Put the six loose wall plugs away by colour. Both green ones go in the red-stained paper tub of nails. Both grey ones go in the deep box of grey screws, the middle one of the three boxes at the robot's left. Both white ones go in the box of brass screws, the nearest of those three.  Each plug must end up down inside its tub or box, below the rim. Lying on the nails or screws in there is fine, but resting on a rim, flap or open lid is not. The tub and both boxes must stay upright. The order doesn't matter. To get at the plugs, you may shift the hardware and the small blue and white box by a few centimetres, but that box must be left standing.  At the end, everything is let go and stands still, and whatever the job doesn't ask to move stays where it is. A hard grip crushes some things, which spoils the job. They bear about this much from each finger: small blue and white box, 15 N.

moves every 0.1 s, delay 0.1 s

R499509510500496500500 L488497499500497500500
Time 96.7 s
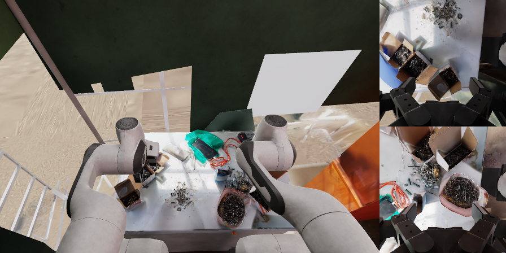C551 R572706353501600499504499400085e574622236 L451707352499600500500500400085e453622234

R497517520500492500500 L476493498500494500500
R495531535500487500500 L454487495500488500500
R494542545499483500500 L435482492500483500500
R493549552498481500500 L424479489499480500500
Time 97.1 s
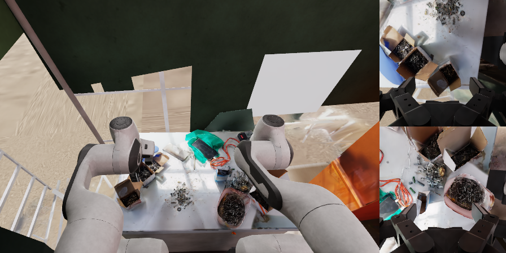C551 R571710359501600502511502401085e574620241 L445706352499600501506501400085e454622234

R494552555497480500500 L420477488499479500500
R495551558497479500500 L421477488498479500500
R496550559497479500500 L422477489498480500500
R497546555497480499500 L422478490497480500500
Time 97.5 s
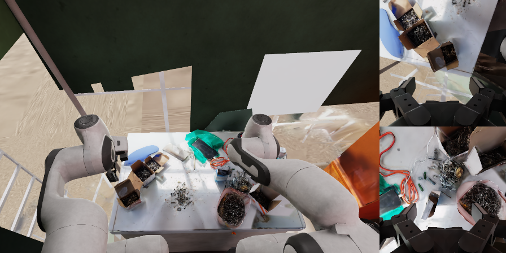C551 R568723373500600502529502404085e574614261 L421699349500600503527503404085e457622234

R497543552497482499500 L422480491497479499500
R497536544498485499500 L423481492496479499500
R497531538498487500500 L424482493496479499500
R498523528499490500500 L431484495495481499500
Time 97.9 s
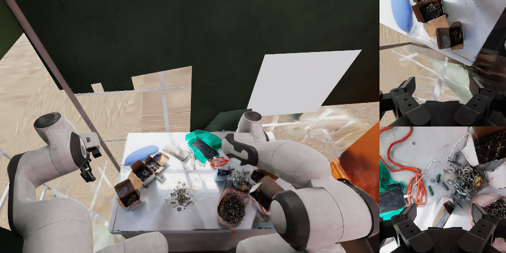C551 R567735387500600501546500411085e573614282 L396691345500600504549504413085e457619240

R499516521499493500500 L437486496495483499500
R499510513499495501500 L449489497495486500500
R500505508500497501500 L457491497495488500500
R500503505 L469494497495491500500
